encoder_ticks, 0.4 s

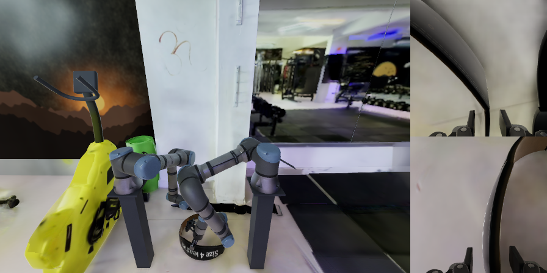R joints 18 -197 -100 43 84 42, 31 42 111, 2 29 -96, 91 -41 -11, 44. L joints -114 -200 -75 15 67 -103, 369 -32 48, 0 -41 -91, 97 -21 10, 31. Camera -740 -78 1212, 94 2 -34, 2 -100 -2
2252,-193,907,2541,3003,2523,44,753,-231,1196,2224,2816,880,31

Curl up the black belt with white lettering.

2249,-201,917,2538,3003,2520,36,753,-231,1195,2224,2816,880,30
